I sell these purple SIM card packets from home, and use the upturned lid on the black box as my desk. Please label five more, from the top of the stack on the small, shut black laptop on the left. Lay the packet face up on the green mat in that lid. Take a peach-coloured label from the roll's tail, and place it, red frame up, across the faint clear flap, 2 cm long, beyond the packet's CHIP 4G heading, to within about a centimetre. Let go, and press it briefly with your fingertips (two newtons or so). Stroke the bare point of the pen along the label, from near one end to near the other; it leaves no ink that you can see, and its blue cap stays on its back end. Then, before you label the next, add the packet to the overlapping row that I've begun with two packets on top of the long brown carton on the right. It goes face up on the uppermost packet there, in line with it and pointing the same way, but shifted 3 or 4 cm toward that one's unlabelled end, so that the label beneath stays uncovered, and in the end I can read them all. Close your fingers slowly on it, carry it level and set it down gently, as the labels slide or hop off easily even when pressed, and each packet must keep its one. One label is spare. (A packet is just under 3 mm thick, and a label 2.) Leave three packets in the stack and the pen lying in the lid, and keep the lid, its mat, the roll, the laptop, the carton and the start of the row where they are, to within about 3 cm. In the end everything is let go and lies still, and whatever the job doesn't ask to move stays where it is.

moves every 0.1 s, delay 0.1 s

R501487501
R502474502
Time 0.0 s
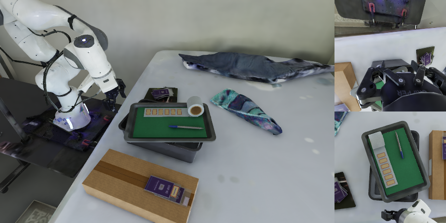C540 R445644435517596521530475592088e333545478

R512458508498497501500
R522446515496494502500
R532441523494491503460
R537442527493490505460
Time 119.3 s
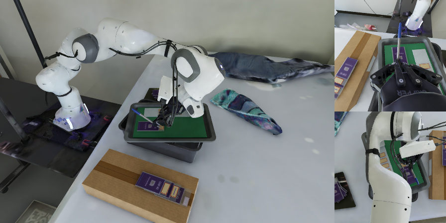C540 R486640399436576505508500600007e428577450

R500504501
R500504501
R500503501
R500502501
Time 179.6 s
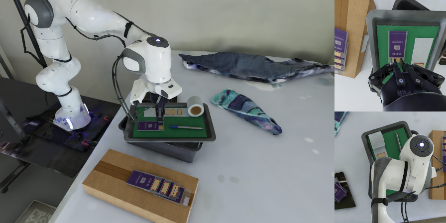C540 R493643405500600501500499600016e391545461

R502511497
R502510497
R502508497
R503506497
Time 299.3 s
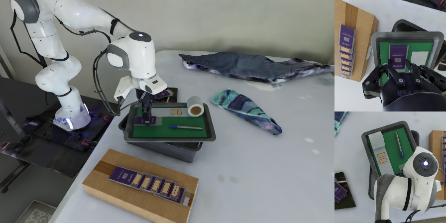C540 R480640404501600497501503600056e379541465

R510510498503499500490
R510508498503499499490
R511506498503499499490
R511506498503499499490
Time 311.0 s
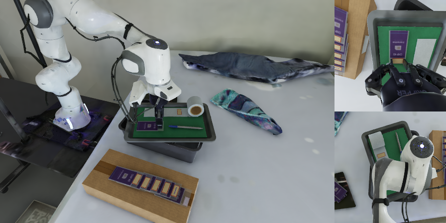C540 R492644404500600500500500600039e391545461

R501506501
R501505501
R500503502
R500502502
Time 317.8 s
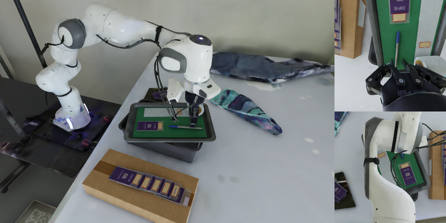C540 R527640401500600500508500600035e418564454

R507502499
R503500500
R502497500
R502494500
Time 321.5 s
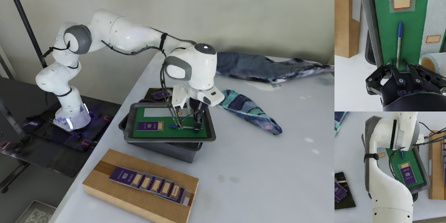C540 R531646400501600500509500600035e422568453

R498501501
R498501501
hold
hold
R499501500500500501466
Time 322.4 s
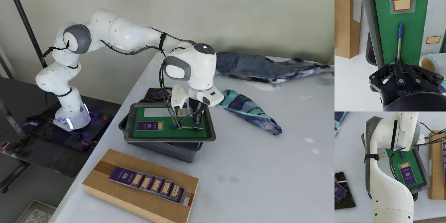C540 R530646400500600500509500600010e421567453

R500501503500499501493
R500496503500499501493
R500492503500499501493
R500484503
R500476502
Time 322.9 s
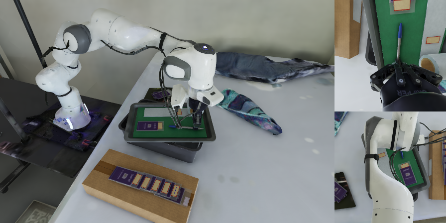C540 R530646400500600500509500600007e421567453

R491470500500500505493
R482466497500500509493
R471465494500500514493
R463466491499500517493
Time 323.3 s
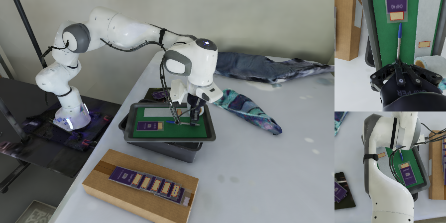C540 R526642403494600503508497600007e421567453

R469472489498500515493
R469477488498500517493
R466481488498500520493
R463486488498499523493
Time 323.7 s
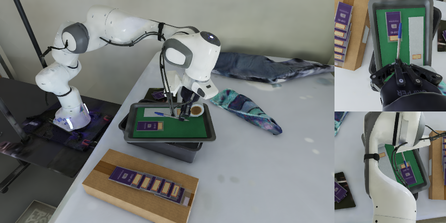C540 R513635403476597506509496600007e421568452

R463490487498499525493
R463493487498498523493
R463494487498498522493
R469494488498498517493
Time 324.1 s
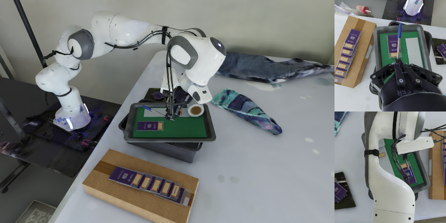C540 R498634403453588508511497599007e425573450

R469491489498498515493
R470490490498497513493
R474489491498497510493
R483495493498497507493
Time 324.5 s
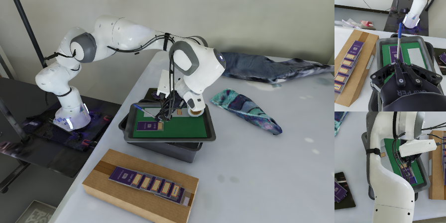C540 R488634401440579509511497599007e427576449

R491500495498498504493
R495500497497498502493
R498499496497498501493
R500498495496498500493
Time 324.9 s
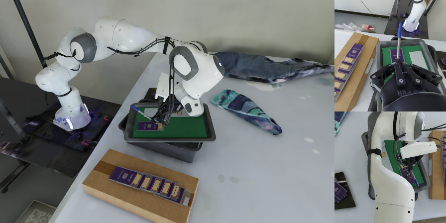C540 R485637401436576509511497599007e427576449

R502497494496498499493
R502496493496498499493
R502495493496498499493
R503494493496498498493
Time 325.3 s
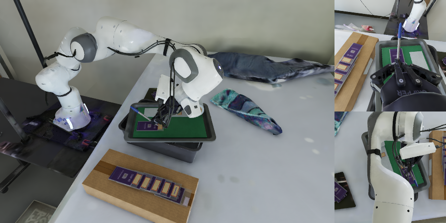C540 R484639402435575510510496599007e427576450

R503493493496498498493
R503493493496498498493
R503492493496498498493
R503492493496498498493
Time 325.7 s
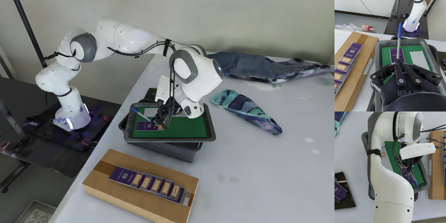C540 R484639401435575509510497599007e427576450

R502493494497498499493
R501496496
R501499498
R500504498
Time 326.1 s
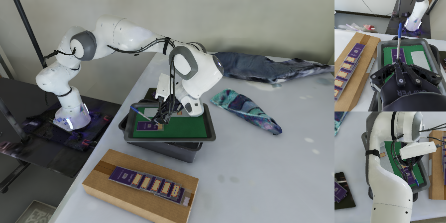C540 R485637400436577506509500600007e427575451

R500507498
R500508498
R500508499
R500508499
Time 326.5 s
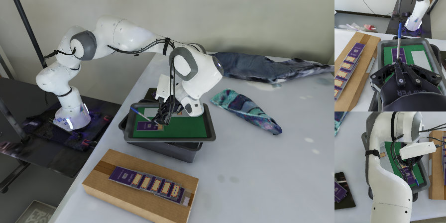C540 R485638400436577506509500600007e427575451

R500507499
R500506500
R500506500
R501504500
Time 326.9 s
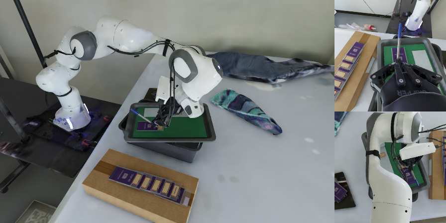C540 R485640400436576506508500600007e427575451

R501503500
R501503500
R501503500
R501503500
R501503500
R501503500
R501503500
R501503500
R501503500
R501503500
R501503500
R501503500
R501503500
R501503500
R501503500
R500502503
R499501507
R499501510
R499501514
R499501517
R499501519
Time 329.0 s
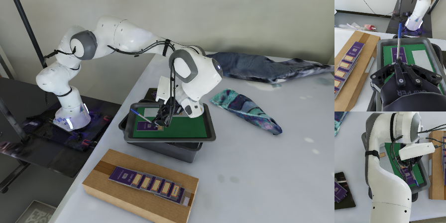C540 R485640401436576505508500600007e427574452

R499501520
R499501520
R498501520
R498501520
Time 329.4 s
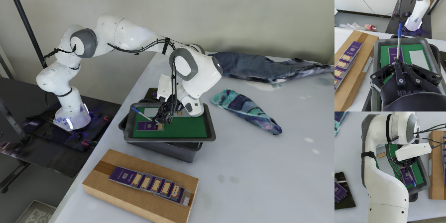C540 R485640404435576504507500600007e426573453

R498501521
R498501521
R498501519
R498501515
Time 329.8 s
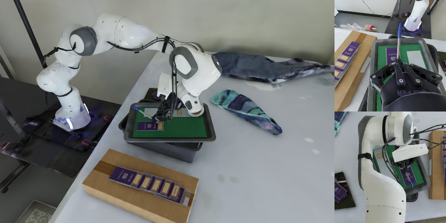C540 R485640407435576504506500600007e426571455

R498501512500503499493
R499501508500503499493
R499501505501503499493
R499501503501503499493
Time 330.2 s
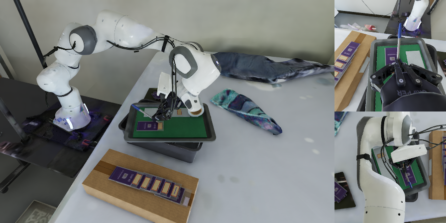C540 R485640408435576504506501600007e425571455

R499501500501503499493
R499501501501503499493
R499501501501503499493
R499501501501503499493
R499501501501503499493
R499496500501503499493
R500491501
R500483501
R501475502
R512473501500502495493
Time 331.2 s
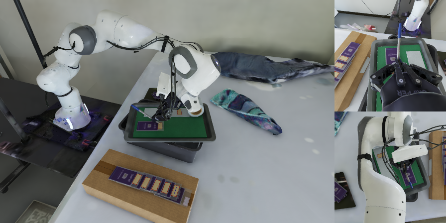C540 R485640407435576504507501600007e425571455

R522473501500502490493
R534475500500502485493
R544479498500502480493
R538483499501502482493
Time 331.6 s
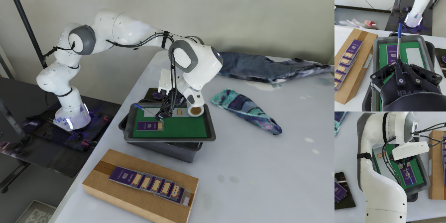C540 R491636405443582502507502600007e425570455

R540485498500502480493
R543486498500502478493
R547488498500502475493
R547489500500502474493
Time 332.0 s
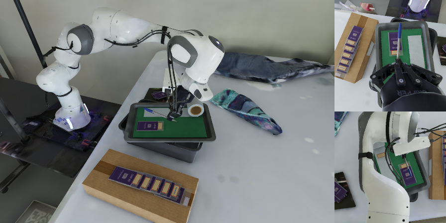C540 R504635403460592500506502600007e424570454

R545493501501503475493
R544496502501503477493
R537498503502502481493
R535501503502502484493
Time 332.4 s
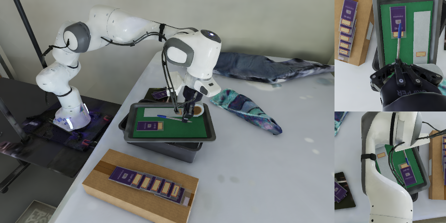C540 R519636400484599498507503600007e422567454

R533502503502502486493
R527500503502502489493
R518503503502501493493
R510506504502501496493
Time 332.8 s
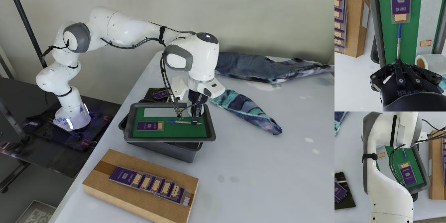C540 R528638399497600498507502600007e421567453

R506507504502501497493
R504506504502501498493
R503502505503501498493
R503500505503501498493
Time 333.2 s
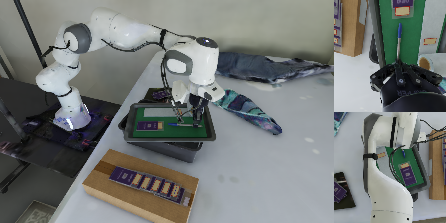C540 R529642399498600498508502600007e422568453

R504498505502501498493
R504497504502501498493
R504496505502501498493
R503495504502501498493
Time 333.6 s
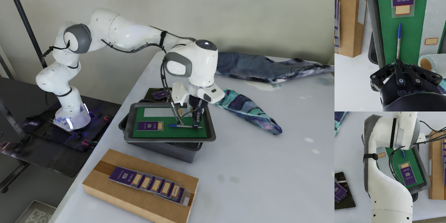C540 R529644399498600498508502600007e422568453

R503495505502501498493
R503495505502501498493
R503495505
R502495504
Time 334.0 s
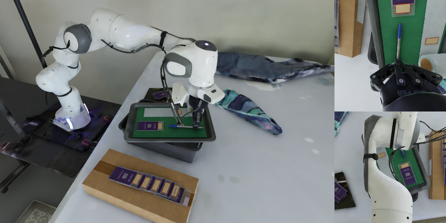C540 R530644399499600498508502600007e422568453

R501495503
R500496501
R499499501
R499502501
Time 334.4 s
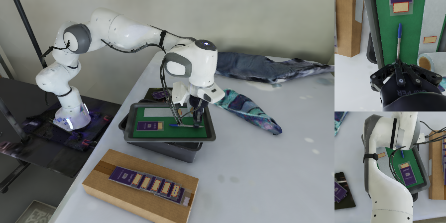C540 R530643400500600500509500600007e422567453

R499505501
R499508501
R499509500
R499509500
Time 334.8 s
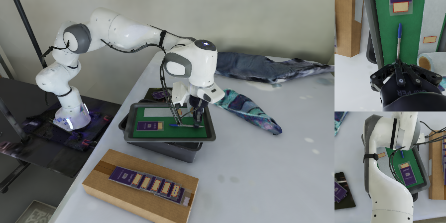C540 R530644400500600500509500600007e421567453

R499508500
R499508500
R499507500
R500505500
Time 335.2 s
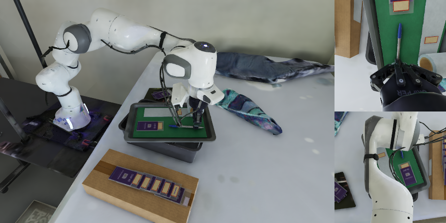C540 R530645400500600500509500600007e421567453

R500504500
R500504500
R500503500
R500503500
R500502500
R500502500
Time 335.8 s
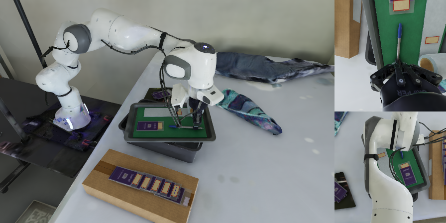C540 R530646400500600500509500600007e421567453

R500502500
R500502500
R500502500
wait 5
R500500500500500501525
R500499500500500501525
R500494500500500501525
R500488499500500500515
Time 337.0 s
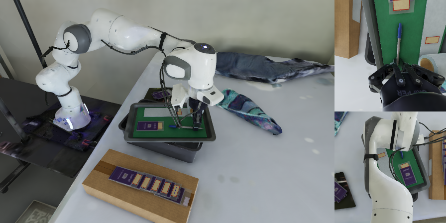C540 R530646400500600500509500600022e422567453

R500478499500500500506
R500469499
R485467500
R469469501500499502500
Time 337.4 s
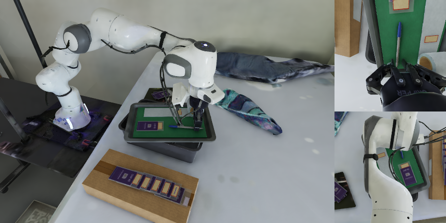C540 R531644400501600499509500600033e421567453

R453474502501498502500
R442480503501497503500
R436483503500496502500
R449486503499496501500
